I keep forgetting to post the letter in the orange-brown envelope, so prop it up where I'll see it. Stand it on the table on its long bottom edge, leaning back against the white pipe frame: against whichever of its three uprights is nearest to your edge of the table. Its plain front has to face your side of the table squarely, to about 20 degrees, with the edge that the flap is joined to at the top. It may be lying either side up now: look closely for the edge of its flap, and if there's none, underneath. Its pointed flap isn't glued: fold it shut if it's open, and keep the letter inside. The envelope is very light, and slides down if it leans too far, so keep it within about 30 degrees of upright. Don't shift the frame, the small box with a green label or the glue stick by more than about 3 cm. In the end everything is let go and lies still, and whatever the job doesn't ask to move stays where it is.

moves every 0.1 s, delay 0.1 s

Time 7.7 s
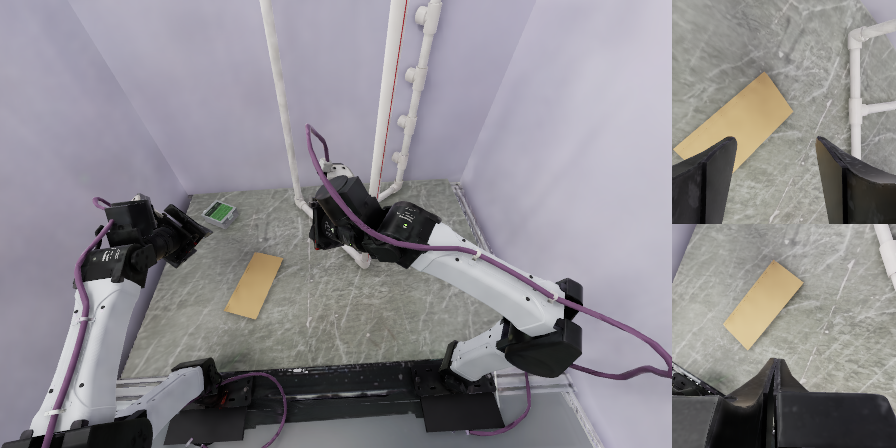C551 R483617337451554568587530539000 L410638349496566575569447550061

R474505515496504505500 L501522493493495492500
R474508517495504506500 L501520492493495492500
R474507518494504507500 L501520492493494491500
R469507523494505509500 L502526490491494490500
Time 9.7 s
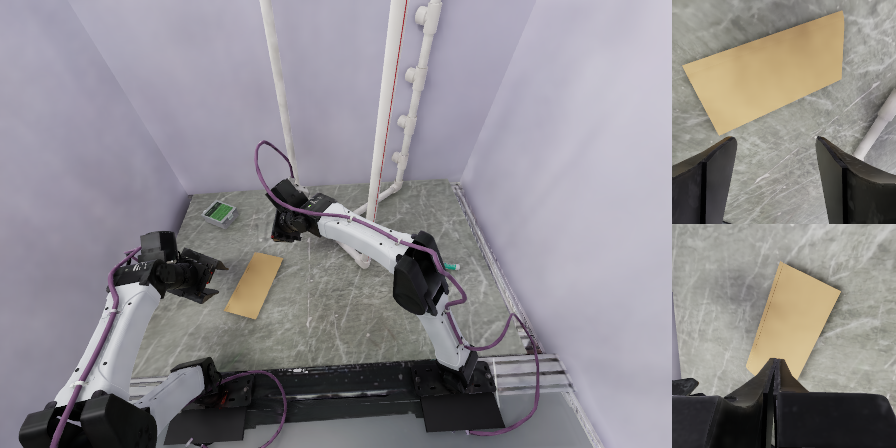C551 R452654363454574549587548510000 L414668337506586550536451580061

R479510523495502510500 L504520487492493493500
R481514522494502510500 L504520489493493493500
R481515521494501510500 L503523489493493493500
R477516525494501512500 L504528487492493493500
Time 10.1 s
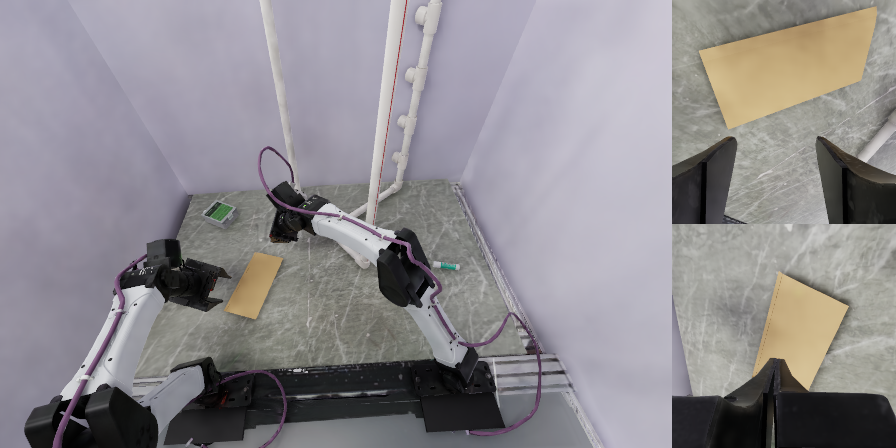C551 R448664369451576544585553503000 L416674333509590544529456585061

R481511522496501510500 L502521492495494494500
R484517520495501510500 L502522495497495496500
R485518519494501510500 L501525498499495496500
R482517521495501512500 L501531497498496497500
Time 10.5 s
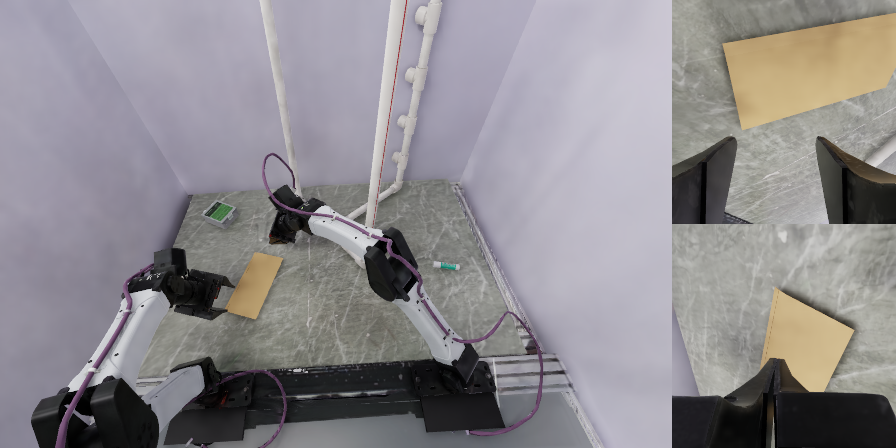C551 R444674375448576538582557497000 L417683329511592538523460589061

R484513520496501511500 L500525499499496497500
R488514515497501509500 L499512503501497498500
R490508512498500508500 L498502506502497499500
R489503511500500509500 L498499505502498499500
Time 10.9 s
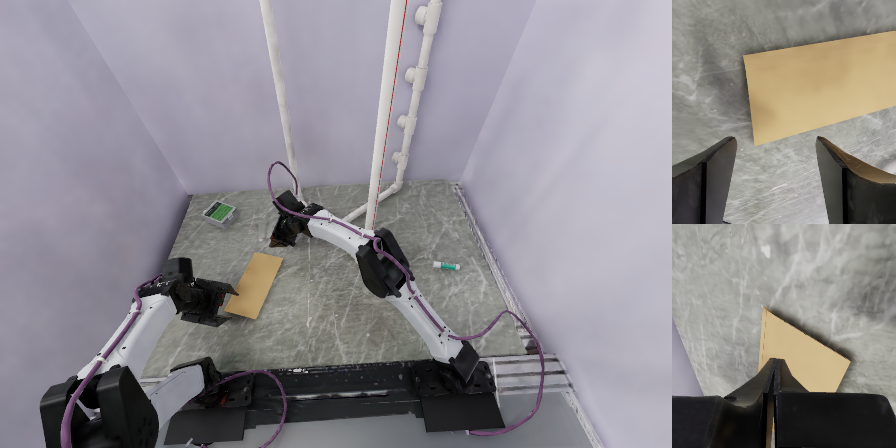C551 R442684379445576534579561492000 L417689328512592536521462590061

R490502511500500508500 L499500502
R492503511501500507500
R494505509500500505500
R495505509500500505500
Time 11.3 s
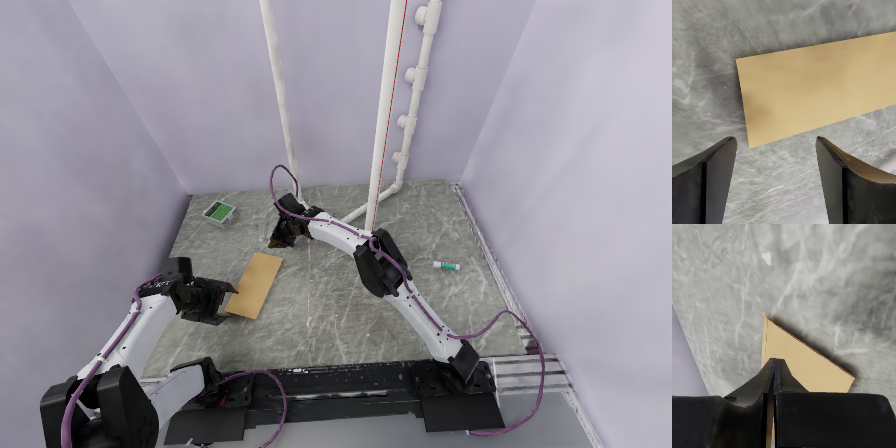C551 R440686380442575533577563491000 L417689329512592537520461590061

R495505508500500504500
R495504508500500504500
R496503508500501504500
R495498508501501505500
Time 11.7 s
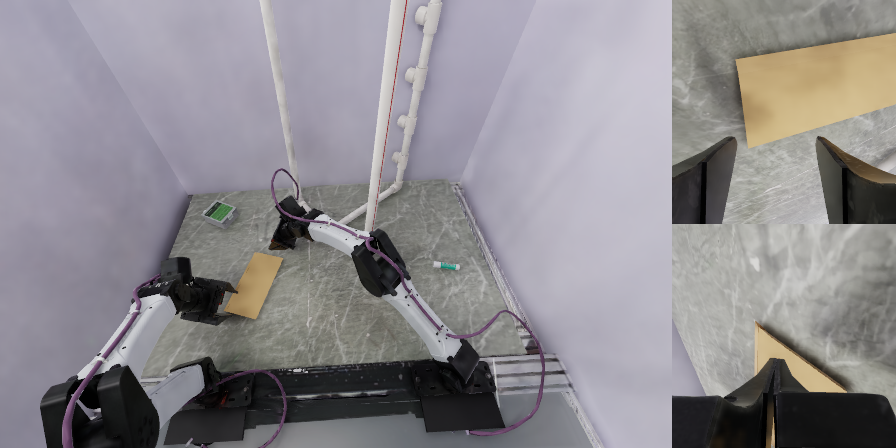C551 R440690380442575532577564490000 L417689329512592538519461590061

R495494508502501505500
R496493508502500504500
R498495506501500503500
R499496505
